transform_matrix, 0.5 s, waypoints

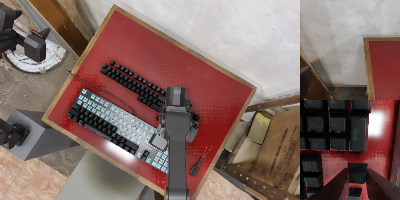R 329 -137 32, -1 0 -100, -100 -2 1, 12. L 352 320 290, 78 3 -63, 2 -100 -2, 86. Camera 292 -84 890, 8 6 -99, 53 -85 0
right matrix: 0.020 -1.000 -0.011 0.329 -1.000 -0.020 -0.003 -0.137 0.002 0.011 -1.000 0.032; gripper: 0.012
left matrix: 0.626 0.018 0.780 0.352 -0.006 -1.000 0.027 0.320 0.780 -0.022 -0.626 0.290; gripper: 0.086

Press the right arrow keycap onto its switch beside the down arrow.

right matrix: 0.020 -1.000 -0.009 0.331 -1.000 -0.020 -0.001 -0.136 0.001 0.009 -1.000 0.052; gripper: 0.006
left matrix: 0.625 0.019 0.780 0.352 -0.004 -1.000 0.028 0.320 0.780 -0.021 -0.625 0.290
